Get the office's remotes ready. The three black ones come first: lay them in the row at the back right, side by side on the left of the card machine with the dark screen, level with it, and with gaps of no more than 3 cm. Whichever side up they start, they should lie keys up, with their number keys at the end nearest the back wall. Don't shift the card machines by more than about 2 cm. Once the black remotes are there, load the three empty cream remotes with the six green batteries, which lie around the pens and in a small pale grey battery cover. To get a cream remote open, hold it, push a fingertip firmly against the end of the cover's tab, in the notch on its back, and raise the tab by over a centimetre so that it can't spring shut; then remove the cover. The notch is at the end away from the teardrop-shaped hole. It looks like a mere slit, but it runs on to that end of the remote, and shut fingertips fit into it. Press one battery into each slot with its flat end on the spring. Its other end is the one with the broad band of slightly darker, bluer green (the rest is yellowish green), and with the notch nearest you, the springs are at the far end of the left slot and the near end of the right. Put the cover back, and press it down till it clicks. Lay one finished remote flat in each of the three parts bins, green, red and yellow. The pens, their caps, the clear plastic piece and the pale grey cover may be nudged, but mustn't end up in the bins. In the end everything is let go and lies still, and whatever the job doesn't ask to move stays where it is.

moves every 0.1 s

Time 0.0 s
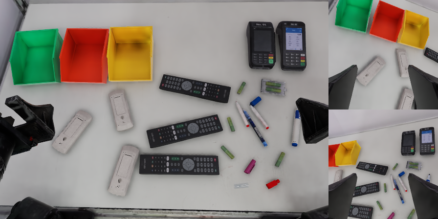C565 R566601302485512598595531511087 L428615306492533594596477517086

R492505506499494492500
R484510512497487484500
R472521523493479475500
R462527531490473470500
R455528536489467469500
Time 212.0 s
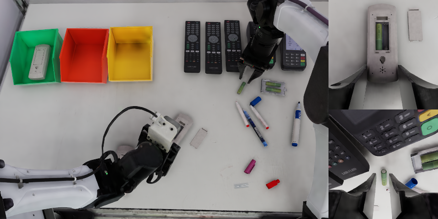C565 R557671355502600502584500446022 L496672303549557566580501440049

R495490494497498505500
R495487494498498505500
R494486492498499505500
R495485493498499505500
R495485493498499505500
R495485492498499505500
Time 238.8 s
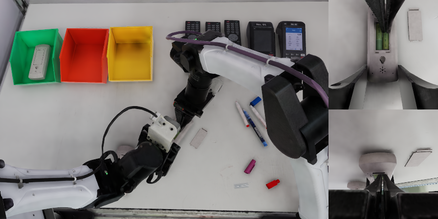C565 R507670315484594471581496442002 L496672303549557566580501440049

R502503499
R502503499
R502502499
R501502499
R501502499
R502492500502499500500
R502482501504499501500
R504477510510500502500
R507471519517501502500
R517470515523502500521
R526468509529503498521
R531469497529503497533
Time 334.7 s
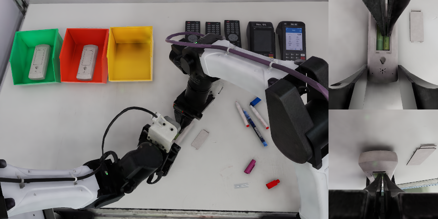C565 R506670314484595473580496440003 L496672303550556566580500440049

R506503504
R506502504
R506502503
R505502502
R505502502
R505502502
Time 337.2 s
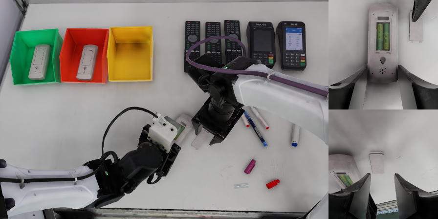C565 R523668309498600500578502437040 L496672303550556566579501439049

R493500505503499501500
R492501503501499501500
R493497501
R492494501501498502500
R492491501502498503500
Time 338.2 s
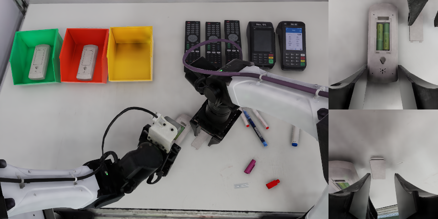C565 R523671309500600500578500438040 L496672303550556566579501439049

R495490503502499503500
R495490503502499503500
R495490504502499503500
R495491504502500503500
R497494502
R499498500
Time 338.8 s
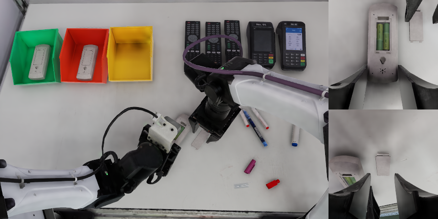C565 R521669310498600503578504438040 L496672303550556566579501439049

hold
R501502498
R501502498
R502502499
R502502499
R501502499
R501502499
R501502499
R501502499
R500508499499499498500
R500514500498499498500
R500518499497498497500
R500522498496498496500
R500522498497498496500
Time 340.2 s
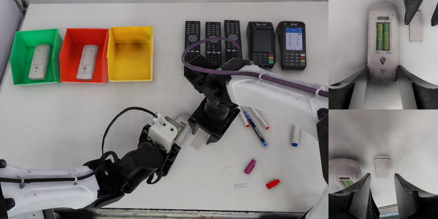C565 R521671310499600501579502438040 L496672303550556566579501439049

R499518499497498497500
R499513500
R499510500
R499509501
R499508501
R499508501
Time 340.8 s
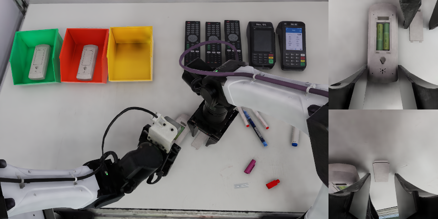C565 R521674309500600499579499439040 L496672303550556566579501439049

R499507501
R499506501
R499503501
R499502501
R500502500
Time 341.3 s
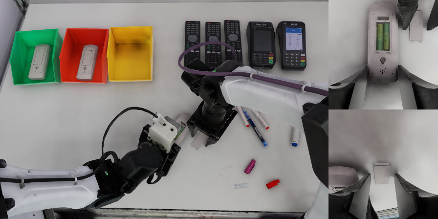C565 R521675309500600498580499440040 L496672303550556566579501439049

R500502500
R500502500
R501502500
R501502500
R501502500
R501502500
R501502500
R501502500
R501502500500500500495
R501502500500500500495
R501502499500500500492
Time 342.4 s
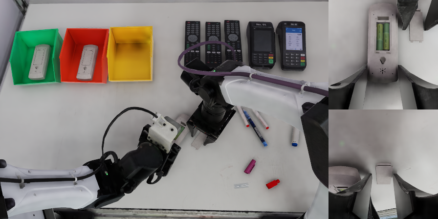C565 R520675310500600499580499440035 L496672303550556566579501439049

R502502498500500499492
R503502498500500499492
R503502498500500499492
R503502498500501499492
R502502498500501499493
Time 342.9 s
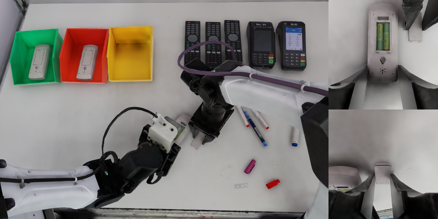C565 R520675310500600498580499440025 L496672303550556566579501439049

R502502499500500499495
R502502499500500499495
R502502499500500499495
R503488498502501501506
R503474497504501503500
R504465496505502504500
R505456496506503505500
R493449500508503506500
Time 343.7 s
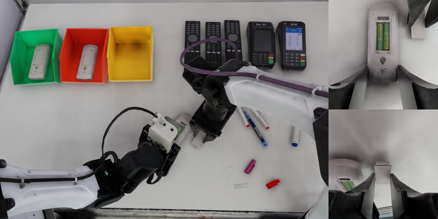C565 R520670310497600502580503440024 L496672303550556566579501439049

R483447501508504506500
R467458506506502504500
R453465511505501503500
R458480512502501501500
R470498508
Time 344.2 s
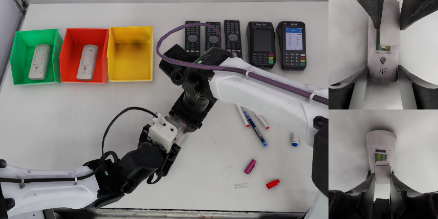C565 R506662314493599509581511442024 L496672303550556566579501439049

R490505502497503497500
R499502500497504497500
R500495501499503499500
R498492502500503500500
R498489502
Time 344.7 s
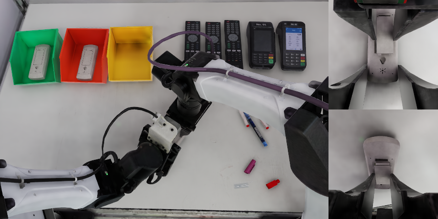C565 R505668313498600504580504441024 L496672303550556566579501439049

R498488502
R499488502
R499488502
R499488502
R499489501
R499491501
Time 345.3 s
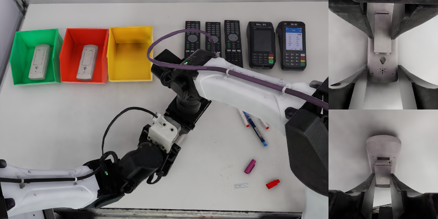C565 R505666314498600505579505439024 L496672303550556566579501439049

R500493500
R500494500
R500495500
R499495501
R499495501
R499495501
R499496501
R499496501
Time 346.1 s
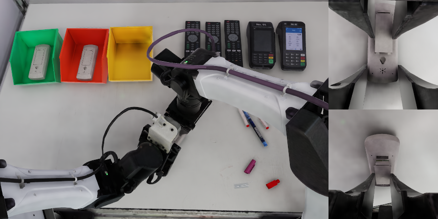C565 R505666313498600504579504439024 L496672303550556566579501439049

R499496501
R499497501
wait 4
R500504500499500499500
R500508500
R500510500498501498500
R500513500498501498500
R501514500498501497500
R502515500498501496500
R502515500498501496500
R502515500498501497500
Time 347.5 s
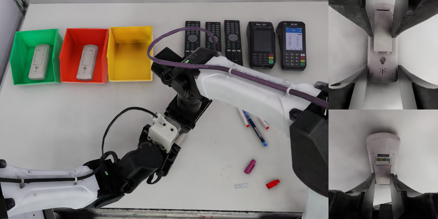C565 R505665314498600505579505439024 L496672303550556566579501439049

R501516498497500497500
R501516496496500497500
R503517496495500496500
R504517496495500496500
R504517497496500495500
R504517498497500496500
R503517498497500496500
R503517498497500496500
R503517498497500496500
R503517498497500496500
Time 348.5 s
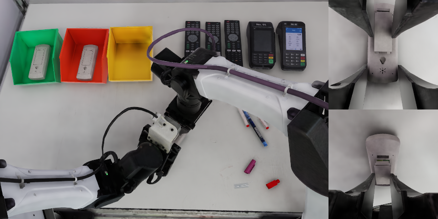C565 R505666314499600504579504439024 L496672303550556566579501439049

R502516498497500497500
R502510498
R502505499
R502504499
R502504499
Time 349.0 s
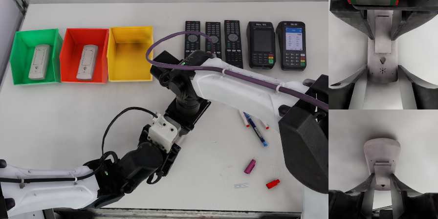C565 R505669314500600503579502439025 L496672303550556566579501439049

R502504498
R502502498
R502502498
R502502498
R502502498
R502502498
R502502498
R502502498
R502502498
R502502498
R502502498
R502502498499500499514
R502502498499500499512
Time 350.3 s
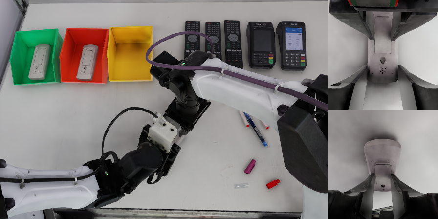C565 R504669314499600504579503438031 L496672303550556566579501439049

R502502498499500499510
R506502496498500497500
R506502496498500497500
R506502496498500497500
R505491496500500499500
R505480496502500501500
R504478498502500502500
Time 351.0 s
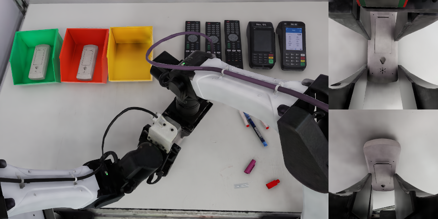C565 R505669313501600503578501438036 L496672303550556566579501439049

R503476501503499504500
R498474505505499506500
R497472507505500507500
R495473508506499507500
R493473509506499508500
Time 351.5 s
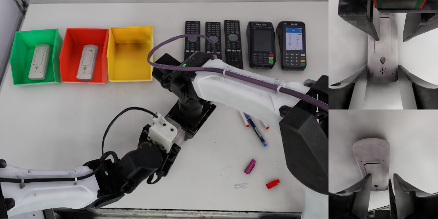C565 R507669311503600500578498438036 L496672303550556566579501439049

R492473509507499508500
R491473510507499508500
R491473510507499509500
R491473511507500509500
R491475510506500508500
R492481509505500507500
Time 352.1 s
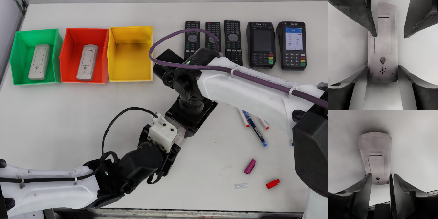C565 R507665312500600504579502439036 L496672303550556566579501439049

R493490507503500505500
R494496506501500503500
R495498504
R494498503
R495499502
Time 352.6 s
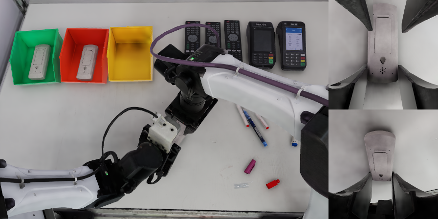C565 R506662314497600506579506439036 L496672303550556566579501439049

R497501501
R499503500
R499503500
R500504500
R500503500
R500504499
R500504499
R501504499
R501503499
R500503499
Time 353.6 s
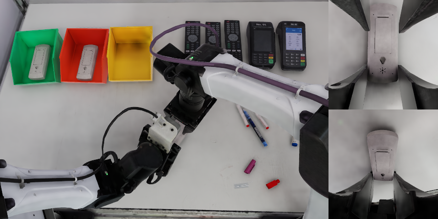C565 R506662314497600506579506439036 L496672303550556566579501439049

hold
hold
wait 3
R512495501499498499500
R523490502498495498500
R539481511498494498500
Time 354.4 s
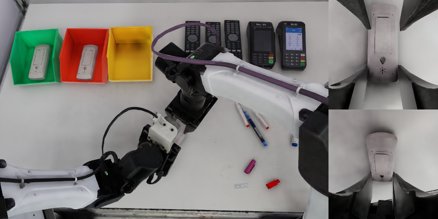C565 R508662315497600505580505440036 L496672303550556566579501439049

R552472519500494499500
R561462527504491499500
R563453532510487501500
R565451522516477499500 L495491497498500503490
R569455511520470497500 L491481494497500506490
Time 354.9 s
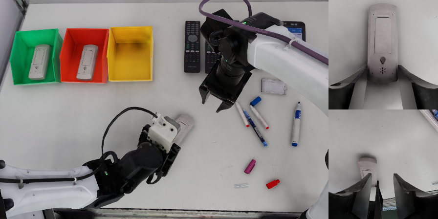C565 R527654326496600509583508445036 L496672303550556566579501439049

R573461495522463494511 L484477491496501508490
R575469486523459491511 L484473492496501507490
R574474486524457491519 L488455499
R572476487526457491511 L495436504501501495490
R569478489525461492517 L501415523505495486490
